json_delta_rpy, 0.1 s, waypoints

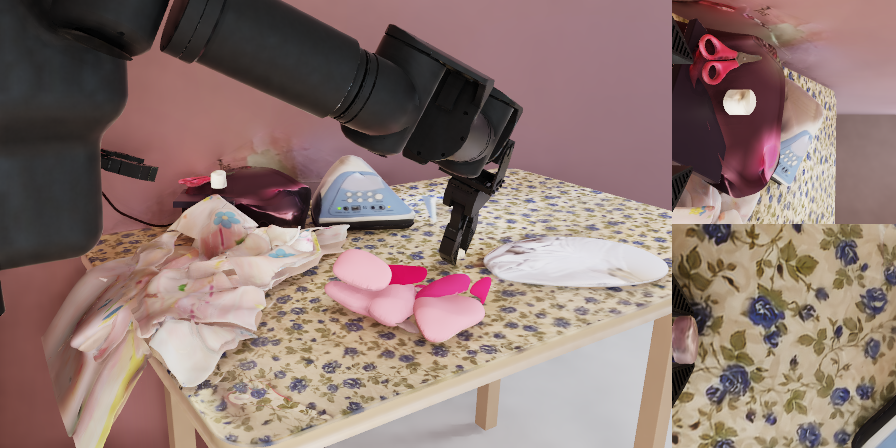R 651 -112 22, 24 33 -91, 94 14 30, 33. L 279 316 160, 92 -13 -37, -14 -99 -1, 72. Camera -278 -807 455, 64 70 -32, 74 -68 0

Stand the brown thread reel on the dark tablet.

{"right": {"position": {"x": -9.2, "y": 3.0, "z": 32.4}, "rotation": {"roll": 0.0, "pitch": -0.1, "yaw": -0.4}, "grip": 0.00}, "left": {"position": {"x": -0.1, "y": 0.5, "z": 0.3}, "rotation": {"roll": 0.0, "pitch": 0.1, "yaw": -0.4}, "grip": 0.68}}
